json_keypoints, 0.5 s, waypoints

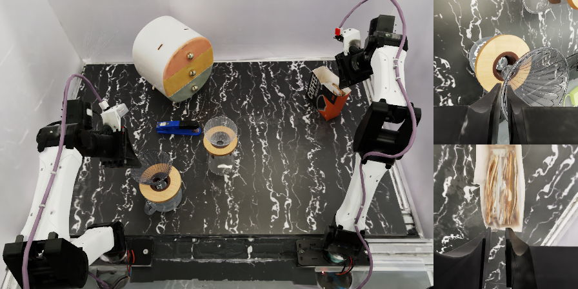R 487 -381 174, 49 23 -84, 44 -90 1, 17. L 195 232 198, 38 -51 -77, -18 -86 48, 4. Camera -210 -15 952, 52 4 -85, 1 -100 -4
{"right": {"points": [428.9, -408.1, 274.8, 479.0, -364.0, 173.3, 495.4, -397.2, 173.8]}, "left": {"points": [149.8, 293.3, 291.2, 193.0, 221.7, 204.3, 197.4, 242.6, 192.7]}}

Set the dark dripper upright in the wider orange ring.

{"right": {"points": [431.1, -404.6, 248.6, 480.4, -361.1, 146.7, 496.4, -393.3, 147.0]}, "left": {"points": [151.1, 293.5, 282.8, 197.7, 220.9, 198.9, 201.8, 237.7, 189.0]}}
